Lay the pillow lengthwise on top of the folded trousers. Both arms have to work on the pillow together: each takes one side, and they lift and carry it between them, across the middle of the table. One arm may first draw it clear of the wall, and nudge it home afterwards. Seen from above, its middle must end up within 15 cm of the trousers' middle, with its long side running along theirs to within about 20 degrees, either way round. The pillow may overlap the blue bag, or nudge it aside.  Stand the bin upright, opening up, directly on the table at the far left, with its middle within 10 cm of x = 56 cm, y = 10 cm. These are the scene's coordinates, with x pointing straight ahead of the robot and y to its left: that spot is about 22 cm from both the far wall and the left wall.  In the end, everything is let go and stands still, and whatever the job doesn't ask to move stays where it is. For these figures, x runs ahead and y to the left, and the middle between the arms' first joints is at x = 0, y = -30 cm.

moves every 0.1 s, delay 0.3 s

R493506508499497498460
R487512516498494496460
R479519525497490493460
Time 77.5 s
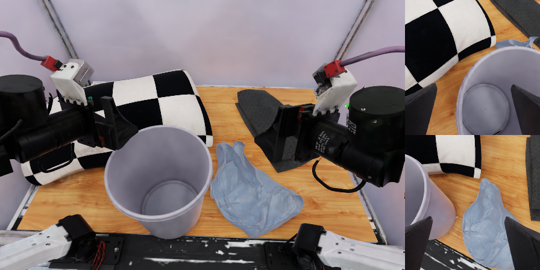C551 R538588324456539581590519539088 L456594335545538581589481459088

R469520529497486492460
R465516528498482493460
R464514528499481494471
R465512528500481495493
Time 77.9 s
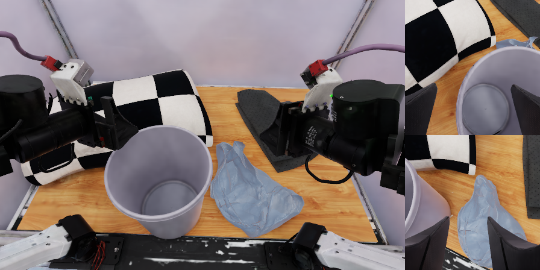C551 R537593329459546579591516538038 L456594335545538581589481459088

R466512529500482495500
R467511530501482495500
R468510531501483495500
R468505532502483496500
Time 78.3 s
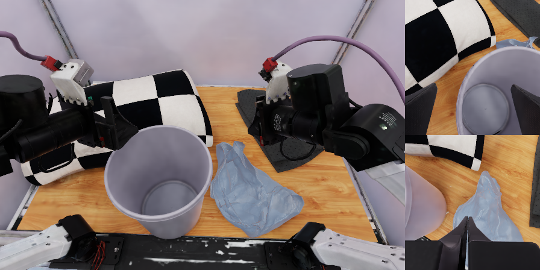C551 R528603338455557568587510549000 L456594335545538581589481459088

R468501532503483497500
R468500533504483498500
R469502532504483498500
R469507530503484497500
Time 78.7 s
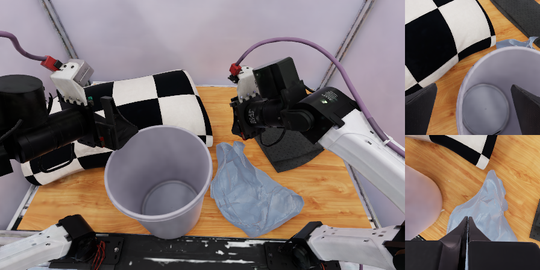C551 R520613347452568556580507560000 L456594335545538581589481459088

R470510528503484497500
R470512525503484497500
R472515520503485497500
R472518517503486498500
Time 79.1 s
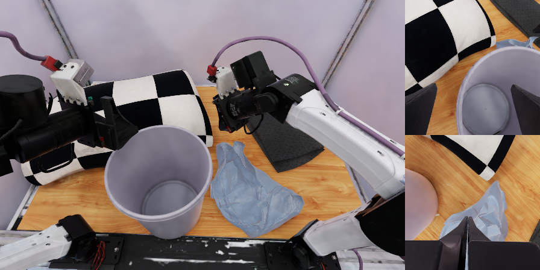C551 R512621356450574546571505570000 L456594335545538581589481459088

R474518514503487499500
R474519509504487499500
R475518505504488500500
R477516503504489501500
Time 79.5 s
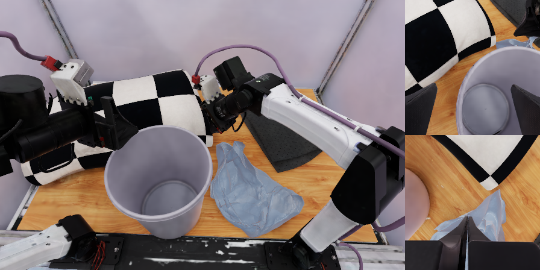C551 R507633361452580537564503577000 L456594335545538581589481459088

R481516501503491501500
R485517500502492500500
R487515499501493500500
R488512499501494501500
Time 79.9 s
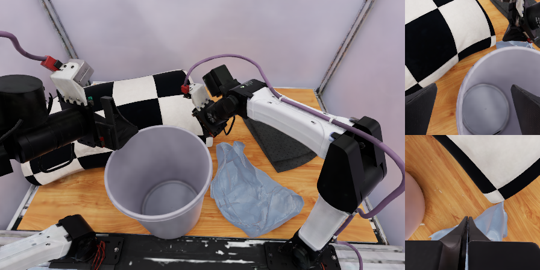C551 R502640362451581533557501582000 L456594335545538581589481459088

R489508499501494501500
R490507499501495501500
R489506498501495501500
R489506498501495501500
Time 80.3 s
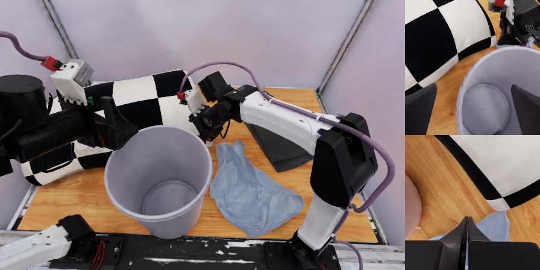C551 R500646363452582530554501584000 L456594335545538581589481459088

R490507497501495501500
R491506498501495501500
R493504498501496502500
R493501498501496502500
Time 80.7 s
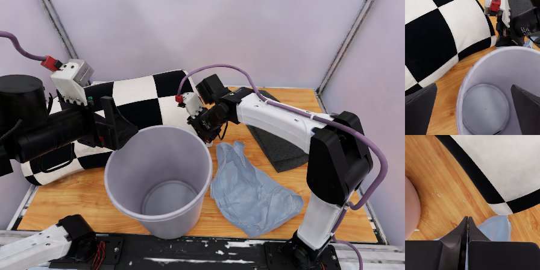C551 R499648363452583529553501585000 L456594335545538581589481459088

R493499498501496502500
R493498498501496502500
R493498498501496502500
R494498498501497502500
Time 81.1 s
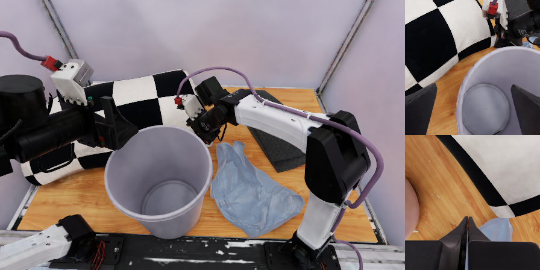C551 R499650363452583529552501585000 L456594335545538581589481459088

R496499499
R498499499
hold
hold
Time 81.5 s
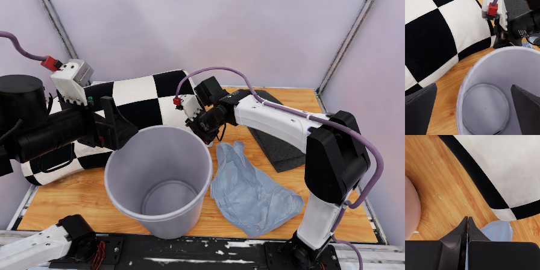C551 R497649362450582528550501587000 L456594335545538581589481459088

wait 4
R499508504
R498517508
R498522517
R499524526501502500500
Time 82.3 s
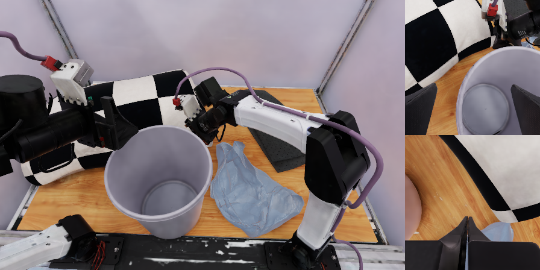C551 R497650362450582528549501587000 L456594335545538581589481459088

R501517537502503501500
R503506546504505502500
R502494554505506503500
R500486558506506504500
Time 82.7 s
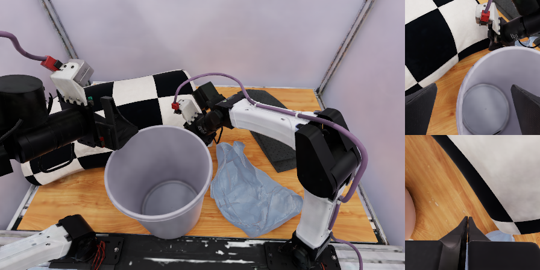C551 R496657364451583526549501587000 L456594335545538581589481459088

R499486559506506503500
R502490556504506502500
R503494552502506501500
R503495547501506501500
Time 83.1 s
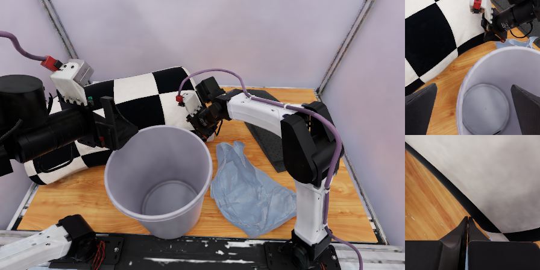C551 R497659377451582530553501584000 L456594335545538581589481459088

R502497537501505500500
R502498529500504500500
R502499524500503500500
R503499523500504500500
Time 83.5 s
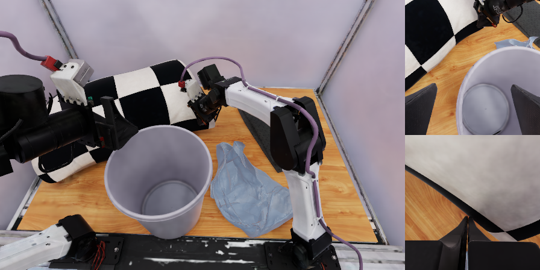C551 R497657392452580535558499581000 L456594335545538581589481459088

R502499521500504500500
R503499518500503500500
R503500516500503500500
R503500516500503500500
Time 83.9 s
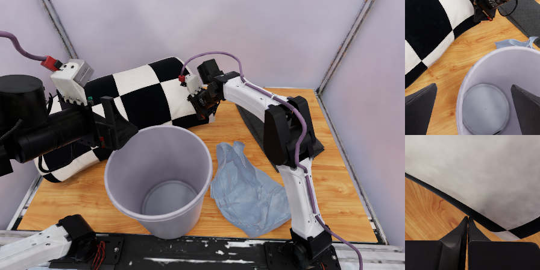C551 R496657398452580536560499580000 L456594335545538581589481459088

R503500517500504500500
R503500518500504500500
R504500514500504500500
R504501511500503500500
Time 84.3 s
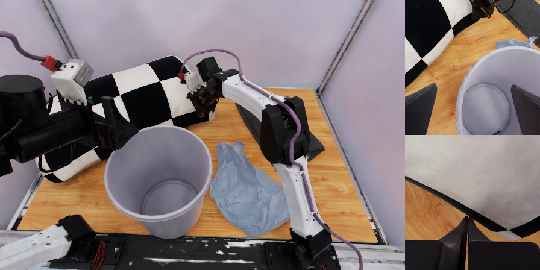C551 R496657401453580536560499580000 L456594335545538581589481459088

R505501508500503500500
R505501508500503500500
R505501508499503500500
R505500508500503500500
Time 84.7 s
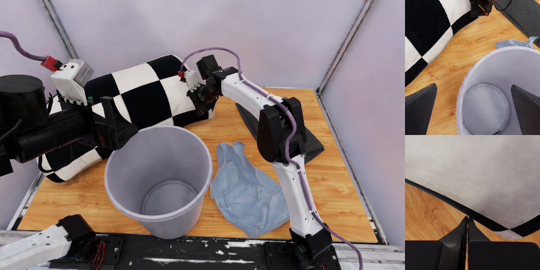C551 R495657403453580537561499579000 L456594335545538581589481459088

R505501507500503500500
R505501504
R504501503
R503500503
R502500502
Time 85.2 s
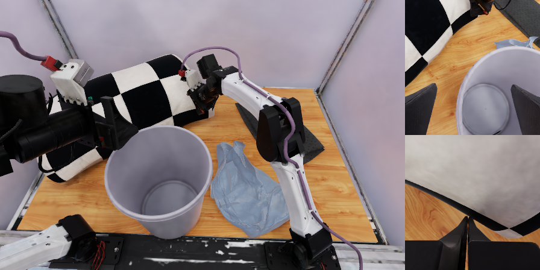C551 R496657404453580537561500579000 L456594335545538581589481459088

hold
hold
hold
hold
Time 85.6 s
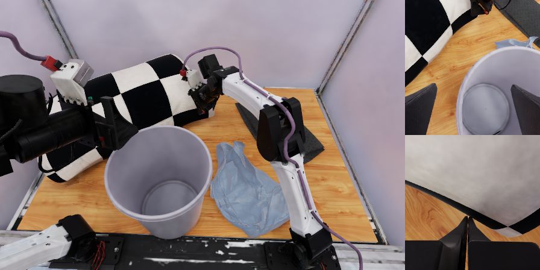C551 R497657405453580537562500578000 L456594335545538581589481459088

R499498500
R499498500
R499498500
hold
R499498500
hold
R499498500
R499498500
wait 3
R503491497500500500540 L491501508499498501460
R507484494500501501540 L482503515498497501460
R511475489501501502540 L472504523497495502460
R515465485501502502519 L471505526496496503460
R517459483501502503515 L477505523496500503460
R517452482502502504507 L479502522497502502472
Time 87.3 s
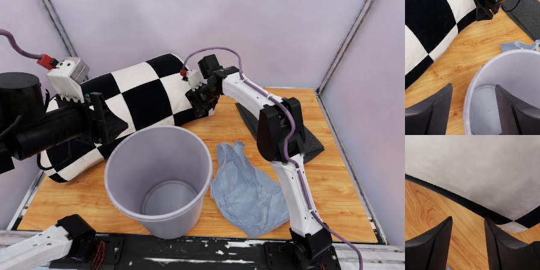C551 R497658405454581537563500578040 L451595338540539583592481465047

R518455478501502503500 L478498523498502502493
R520462473499502503500 L476494523499502502500
R518465470498502503500 L475493525500501502500
R518467467497502503500 L474495526499501502500
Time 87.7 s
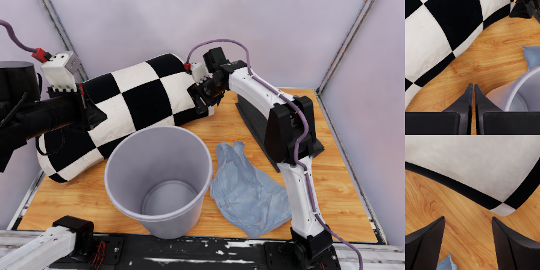C551 R501648403453578541565499576056 L440599347530546583595482475000

R516467467497502503500 L474496526499500502500
R514468464497502503500 L473494527500499502500
R512469461497502504500 L472494527500498503500
R511472459497502504500 L470493527501498503500
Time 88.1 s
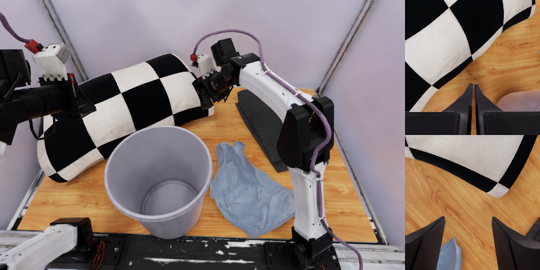C551 R505637398452576544567499574056 L430601356524551582597484481000

R509474458497502504500 L469491528502497503500
R508475458497502503500 L468493530502497503500
R506477457497501503500 L469495531501497503500
R503480454497501503500 L468496533502497504500
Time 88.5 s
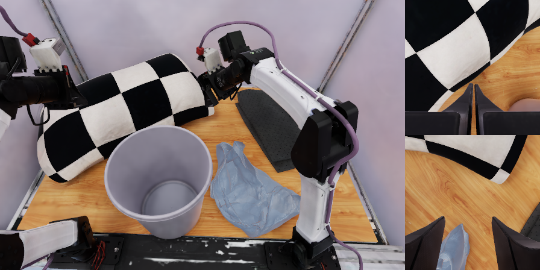C551 R508628391451574547569500572056 L420604365519557580598485488000

R503482453497502503500 L468496533502496504500
R503482454497502502500 L467496533502495504500
R504482455498503502500 L465498533502494505500
R504483455498503502500 L463500534502493506500
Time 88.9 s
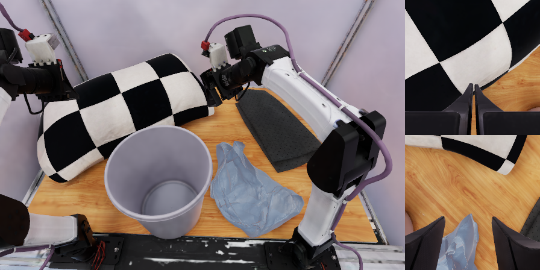C551 R510619382449571548571502571056 L410607374513561578599487494000

R505486455497503502500 L462502533502493506500
R505486456497503502500 L462503533502493506500
R505487456497503502500 L461504534502492506500
R506490456496503501500 L462504533502492506500
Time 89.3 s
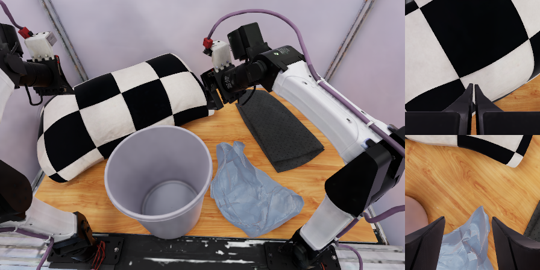C551 R509611371448569551572504569056 L401611383508564576599489500000

R505492456496503501500 L461504534501492506500
R504494456497504501500 L460504533501492506500
R504497456497504501500 L460504533501492506500
R503500457497504501500 L460506532501492506500
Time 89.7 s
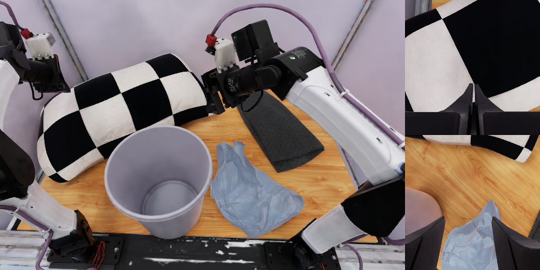C551 R509604361446566553573506568056 L392617392501567574599492507000

R502502459497504501500 L460507532501492506500
R502506463497505500500 L462505530501492506500
R500511466497505500500 L462505529501492506500
R500514470497505499500 L465503526501492506500
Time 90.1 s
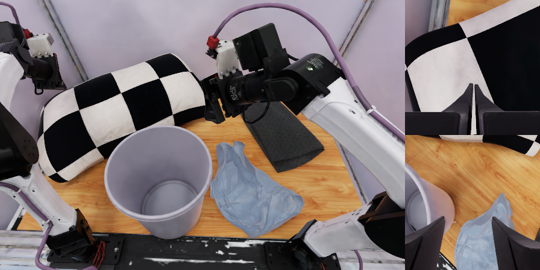C551 R508599349444563554574508567056 L382623401493570571599496513000

R501515474497505499500 L468502523501493505500
R500512479498504500500 L472501518500494504500
R501511483499504500500 L476500513500494503500
R502510486499504500500 L480500509499495503500
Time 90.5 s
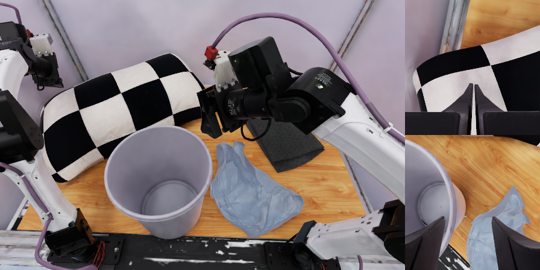C551 R506599339444563554575510566056 L373628410486571569598500519000

R501508488500503500500 L484500505499496502500
R501507491 L486499503499496501500
R501507492 L487499503499497501500
R501507493 L487499502499497501500
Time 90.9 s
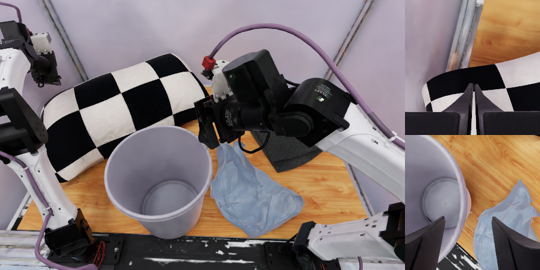C551 R505601334445563555576511564056 L368630416482570569597503523000

R501508492500502500500 L487500503500496501500
R501508491 L487501503499496501500
R502507492 L488500502499497501500
R503506495 L490497501
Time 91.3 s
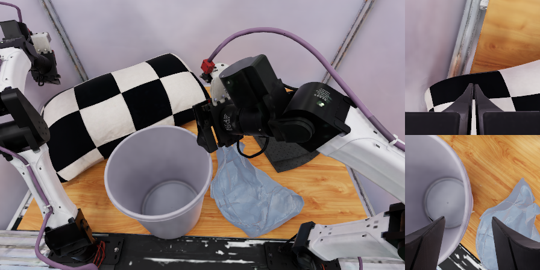C551 R504601332445563556577511563056 L366631418480571568597504524000

R503506497 L492497498
R503506497 L493496497
R503507497 L493495497
R503507497 L493494498
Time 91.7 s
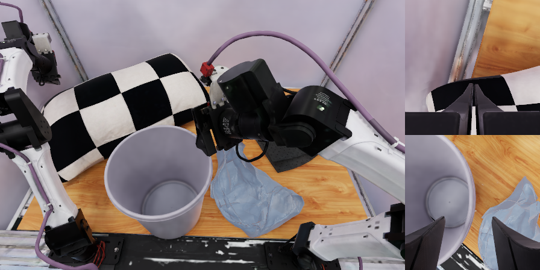C551 R503602330446562556577512562056 L364632419479571567597505525000

R502505497 L494495498
R501502499 L496497499
hold
L501502500
